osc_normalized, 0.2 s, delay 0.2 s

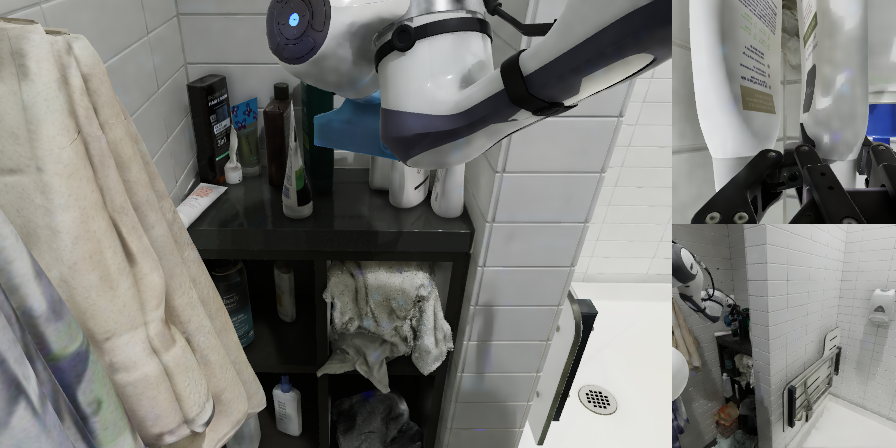R 793 215 176, 68 -60 -42, 66 75 0, 31. Camera 137 488 397, 82 -19 -54, -23 -97 0

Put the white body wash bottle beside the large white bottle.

[-0.031, 0.029, 0.074, -0.002, 0.001, -0.002, 0.99]
